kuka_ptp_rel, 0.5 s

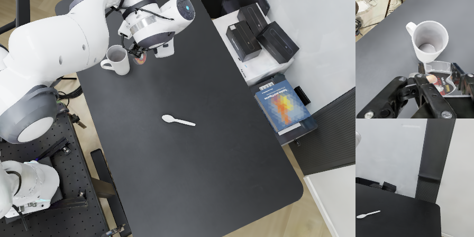R joints 4 29 15 -99 23 108 54, 523 288 226, -41 38 -83, 71 70 -3, 40. Camera 419 -283 1103, 14 27 -95, 90 -43 1

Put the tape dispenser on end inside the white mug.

PTP_REL {A1 -0.37, A2 -0.26, A3 0.41, A4 -0.38, A5 -0.18, A6 0.44, A7 0.11}
GRIP(0.1)
